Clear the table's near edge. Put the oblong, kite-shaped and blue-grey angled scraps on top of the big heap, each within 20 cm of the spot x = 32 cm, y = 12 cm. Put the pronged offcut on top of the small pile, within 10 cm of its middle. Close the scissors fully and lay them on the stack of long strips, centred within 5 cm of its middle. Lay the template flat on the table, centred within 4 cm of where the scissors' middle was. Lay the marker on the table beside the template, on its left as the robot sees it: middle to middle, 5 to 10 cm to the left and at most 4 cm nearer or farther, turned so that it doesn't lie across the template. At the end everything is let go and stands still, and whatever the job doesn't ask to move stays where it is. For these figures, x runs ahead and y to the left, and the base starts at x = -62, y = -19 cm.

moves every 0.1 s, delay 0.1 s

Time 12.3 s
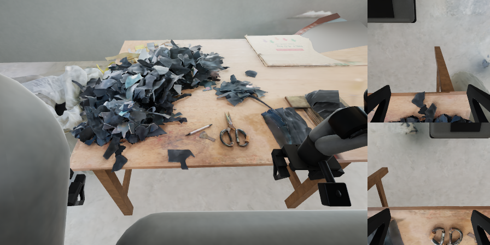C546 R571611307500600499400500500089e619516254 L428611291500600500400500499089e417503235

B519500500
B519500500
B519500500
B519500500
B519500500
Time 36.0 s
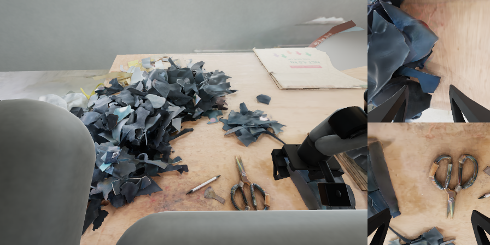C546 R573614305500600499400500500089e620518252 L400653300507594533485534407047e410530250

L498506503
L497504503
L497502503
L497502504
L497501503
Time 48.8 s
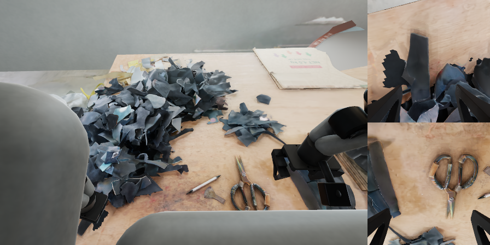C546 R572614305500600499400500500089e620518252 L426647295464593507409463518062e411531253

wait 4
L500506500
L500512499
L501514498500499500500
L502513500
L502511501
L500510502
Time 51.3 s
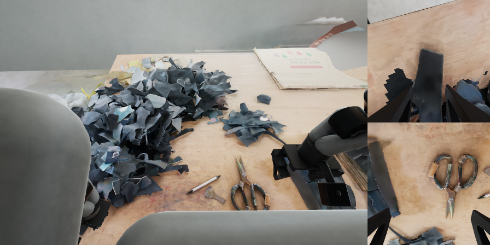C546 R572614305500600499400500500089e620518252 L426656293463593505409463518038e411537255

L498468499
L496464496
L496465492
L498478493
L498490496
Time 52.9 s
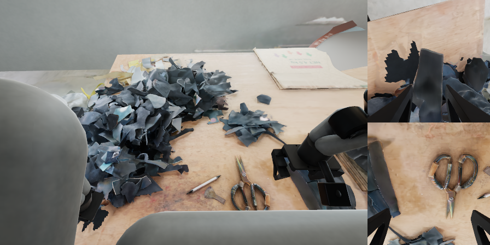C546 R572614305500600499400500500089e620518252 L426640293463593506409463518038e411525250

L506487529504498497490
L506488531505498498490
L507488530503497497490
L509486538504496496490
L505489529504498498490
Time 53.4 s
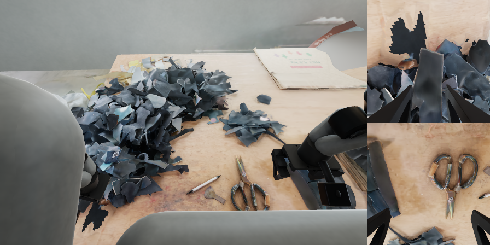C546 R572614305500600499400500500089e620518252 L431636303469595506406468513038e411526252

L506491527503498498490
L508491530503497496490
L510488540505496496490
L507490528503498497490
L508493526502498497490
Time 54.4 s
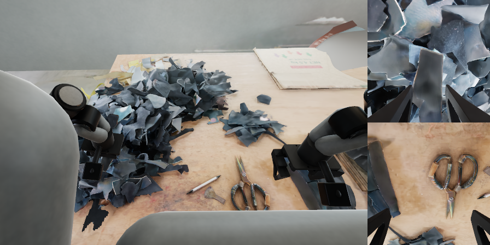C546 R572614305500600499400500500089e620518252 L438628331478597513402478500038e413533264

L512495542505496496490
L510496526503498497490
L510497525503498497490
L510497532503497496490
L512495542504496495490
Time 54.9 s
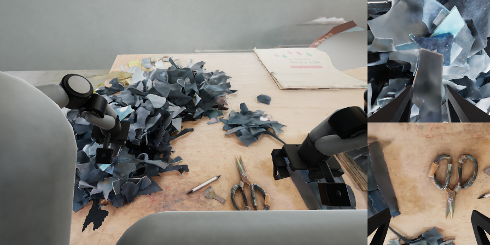C546 R572614305500600499400500500089e620518252 L442627345483597516402483494038e416539271

L511497526502498496490
L511496526503498497490e508515513
L511496532503497496490e511518516
L512497539504495495490
L512501522502498497490
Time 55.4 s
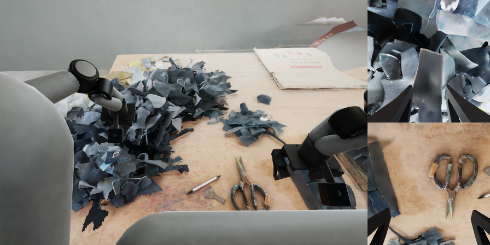C546 R572614305500600499400500500089e620518252 L446624362488597522401490488038e421546279

L511502521502498497490
L508500526503497497490
L507499528503497496490
L511499521502499496490
L507499516502499497490
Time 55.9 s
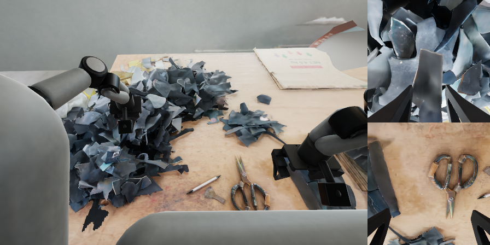C546 R572614305500600499400500500089e620518252 L450626372491597524402495483038e427551286

L505503510
L503506508
L502507506
L502505506
L502505504
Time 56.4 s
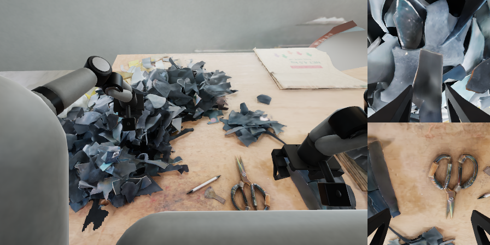C546 R572614305500600499400500500089e620518252 L451628376492596526402496483038e430553289

L502505504
L502505503
L502505504501499499490
L501504503
L500503503500499499516
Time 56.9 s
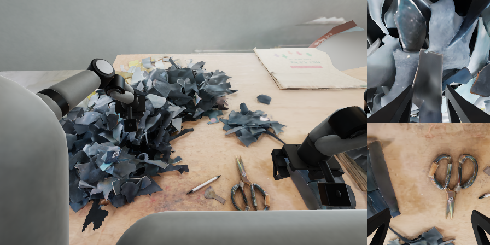C546 R572614305500600499400500500089e620518252 L452630377492596525401496484038e432555290

L500501503500498499516
L500499503501499499515
L501498503
L500499502
L500499502
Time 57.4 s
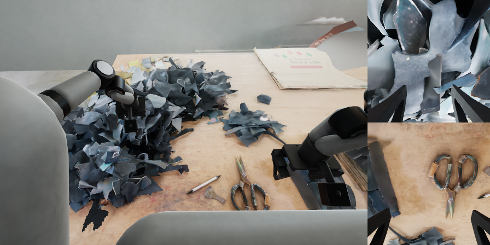C546 R572614305500600499400500500089e620518252 L452631377492596525402497483052e432555290

hold
hold
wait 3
R494513502500500500494 L500486497
R488527504500500500494 L500473494
R484536504500500500487 L497469486
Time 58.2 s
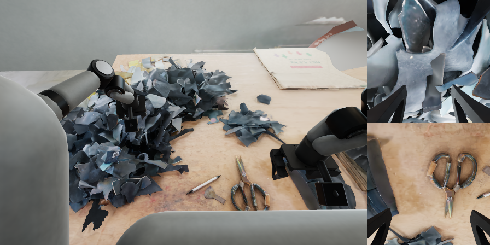C546 R572614305500600499400500499087e620519252 L453630377494597525402498482052e432555290

R485536504500500500491 L493471481
R484535505500500500495 L491475475
R490523502 L491486483
R489523502499501501490e496521508 L490491481
R490527504500500500490e494524510 L493494473
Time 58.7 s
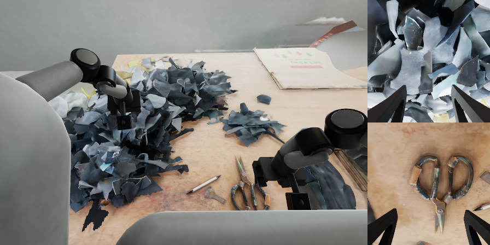C546 R564631306500600498400500499071e622542258 L451618369494596526402499482052e422546281

R487527511502500500495 L493495467
R488518509 L490496476
R492519502499500500492 L493500479
R494518502499500499492 L497500481
R495516501500500499495 L498500482
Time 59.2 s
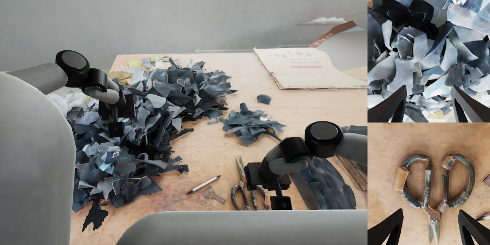C546 R559641310500600500400500499058e620552261 L448615359492596527402497482052e416539273

R495512499e496506504 L497499486
R497511499e497502505 L498499488
R498507503 L499500490
R499502509 L500501491
R499504503 L500501491
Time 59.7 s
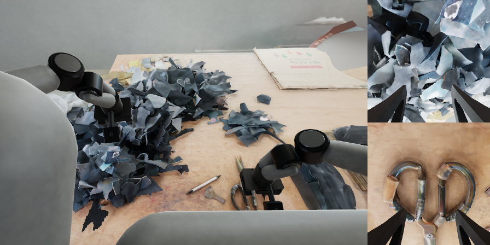C546 R557647309500600498400500498055e618557263 L447614354492596527402497482052e414536269

R499506502 L501501491
R498506502 L500500492
R499505502 L500500492
R500504500 L501501493
R501503499 L501501495
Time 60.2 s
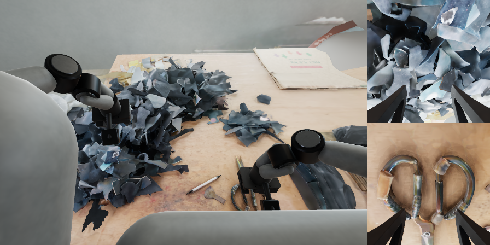C546 R556649311500600500400500498055e617558263 L447613352492596527402497482052e414535268

R502502499 L502501496
R502502499 L502501496
R502502499 L502501496
R502501499 L501501496
L501500498
hold
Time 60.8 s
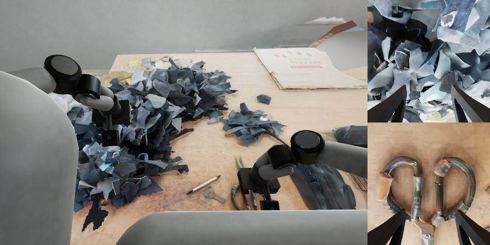C546 R556649310500600500400500498055e617559263 L447614351492596526402497482052e414534267

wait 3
R501506500500501500500
R502512499
R502515497499502501500
R499512498
R499507500
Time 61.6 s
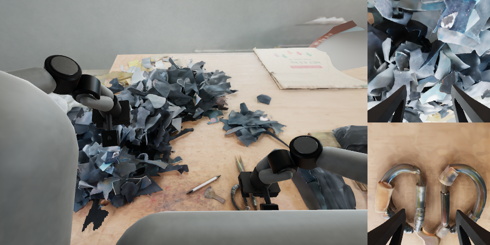C546 R557654309501600499400501500055e617561263 L447614351493596526402497482052e414534267

R498505501
R498505501
R498505501
R498504500
R498503501
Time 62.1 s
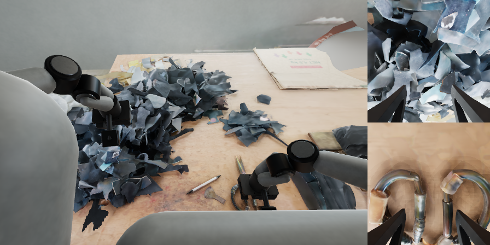C546 R557657309501600499400501500055e616563263 L447614351493596526402497482052e414534267

R499503501
R499503501
R498502501
R498501500
R498500500
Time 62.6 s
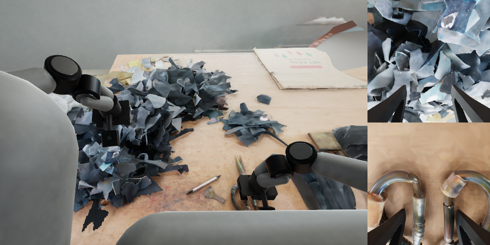C546 R557659310501600499400501501055e615565262 L447614351493596526402497482052e414534267

R498500500
R498500500
hold
R498500500
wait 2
R499500499500501500460
R499500499500501500460
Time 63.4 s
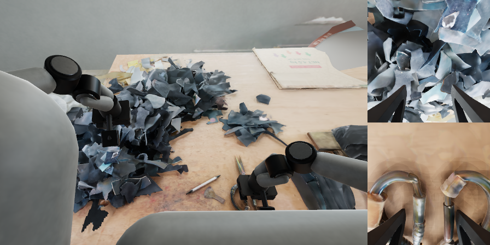C546 R557659310500600499400500500049e615565263 L447614351493596526402497482052e414534267

R501500499500501500460
R501500499500500500470
R501500499500500500470
R500500499500500500470
R500493499
R501486499
R501475500
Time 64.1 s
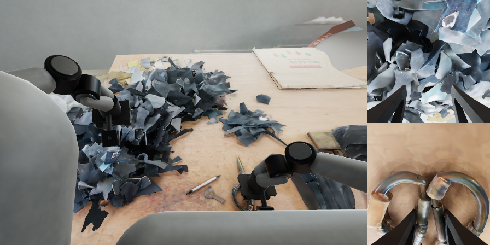C546 R557659310500600500400500501031e615564262 L447614351493596526402497482052e414534267

R502467501
R506462505
R510462506
R507475505
R503487505
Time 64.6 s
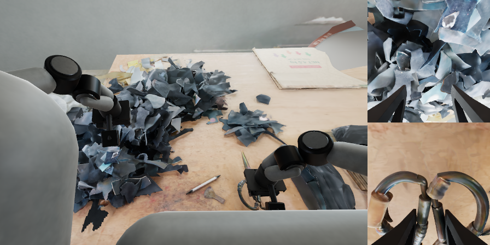C546 R558648308499600498400499501031e619555262 L447614351493596526402497482052e414534267

R500494502
R499495502
R499495502
R498495502
R499496502
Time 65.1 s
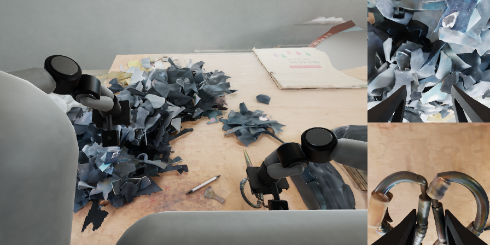C546 R560645309500600499400500501031e619553262 L447614351493596526402497482052e414534267

R499497501
hold
hold
R515499500
R530498499500499500490
R530499498
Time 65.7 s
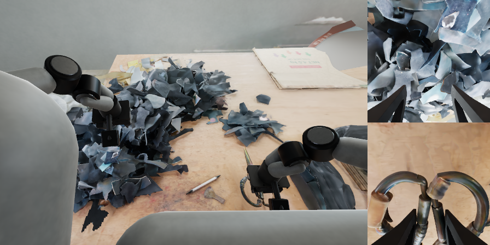C546 R560644309499600499400499501031e619552262 L447614351493596526402497482052e414534267

R531500497500498498490
R534499498
R542499497499498499490
R532501497
R528501497
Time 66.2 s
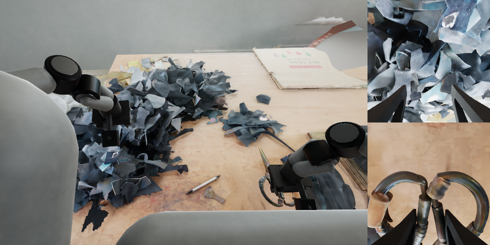C546 R577643309499600499400499499031e622541258 L447614351493596526402497482052e414534267

R531500496500498500490
R541499496
R534501495
R528501494498498499490
R530501494498497500490
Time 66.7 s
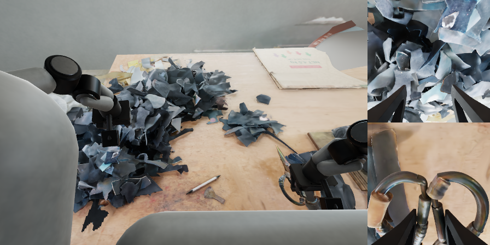C546 R590641309500600501400500497031e622535256 L447614351493596526402497482052e414534267

R541500495
R532501495
R529500494499499499490
R532500494499497500490
R541500493
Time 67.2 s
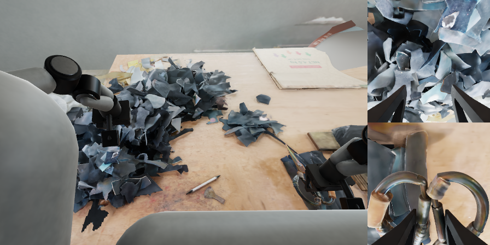C546 R601641309499600501400499494031e622532255 L447614351493596526402497482052e414534267

R533500494
R524504494
R522507495499498500490
R526509494
R521508494
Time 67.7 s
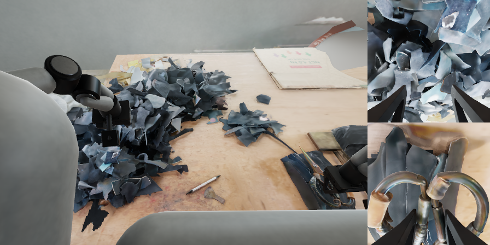C546 R616642308499600500400500492031e622531254 L447614351493596526402497482052e414534267

R512509497
R507510498
R503511498
R503510497
R505509498
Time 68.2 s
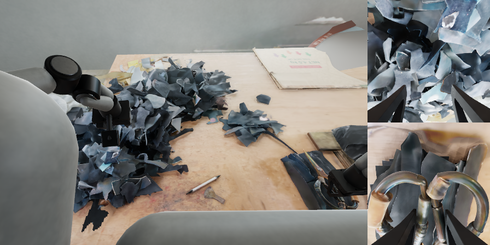C546 R620645307500600500400500492031e623533255 L447614351493596526402497482052e414534267

R505508498
R504508498
R503507497
R504504498499500500514
R504502498499500500514
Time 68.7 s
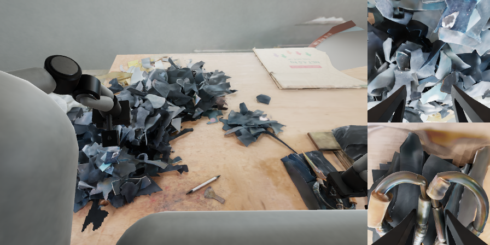C546 R621649307500600500400500492031e623536255 L447614351493596526402497482052e414534267

R504501497499500499513
R503502495
R503502495
R502501497
R502501497
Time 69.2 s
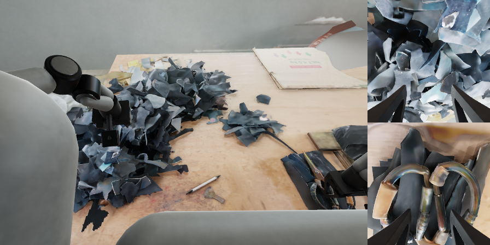C546 R621649308500600500400500492043e623537255 L447614351493596526402497482052e414534267

R501501497
hold
hold
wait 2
R500486500
R500472500
